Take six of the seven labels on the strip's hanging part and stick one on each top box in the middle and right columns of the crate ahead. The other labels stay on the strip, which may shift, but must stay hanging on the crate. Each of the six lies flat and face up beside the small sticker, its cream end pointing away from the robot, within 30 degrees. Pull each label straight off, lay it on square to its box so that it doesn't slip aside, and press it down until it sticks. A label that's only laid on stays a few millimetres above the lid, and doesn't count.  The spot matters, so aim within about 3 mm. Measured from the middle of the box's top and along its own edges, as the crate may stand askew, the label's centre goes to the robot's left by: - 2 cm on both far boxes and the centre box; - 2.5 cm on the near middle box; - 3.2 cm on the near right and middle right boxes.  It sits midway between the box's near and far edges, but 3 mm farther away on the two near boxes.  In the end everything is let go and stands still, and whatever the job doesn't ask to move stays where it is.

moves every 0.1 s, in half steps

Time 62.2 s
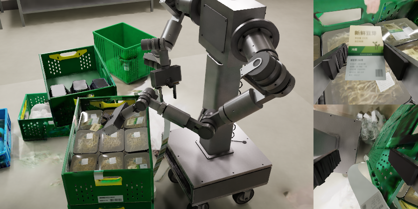C535 R520773644510596475414496449076e514757719 L428784596431568525526491596053e557758564

R566596534518494510500 L421530466490462481500
R561602532518494510500 L429526468491466484500e420426510
R544608532519494511500 L450516478493478489500e441442498
R529612532517494512500 L470506483496488494500
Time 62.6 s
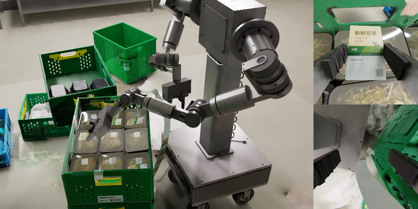C535 R531797650502599489417495444076e522763726 L415790589435576506503495600053e543745568

R511616529517494512500 L487502493499494497500
R498620529518494510500e497516527
R492620529518494510500e495512521
R488618528518494510500
